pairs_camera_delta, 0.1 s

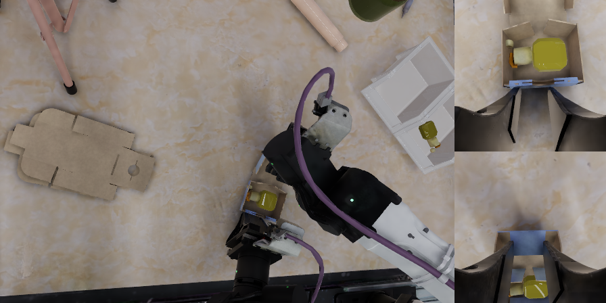R 112 9 689, -1 -44 90, 92 35 19, 35. L 50 136 706, 18 -77 61, 90 38 21, 34. Camera 703, 24 -6 -97

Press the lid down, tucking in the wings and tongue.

R: position x=+1 y=-5 z=-1 rotation rx=+1.8 ry=+1.1 rz=+1.4 grip=-11 | L: position x=+0 y=+0 z=+0 grip=-1
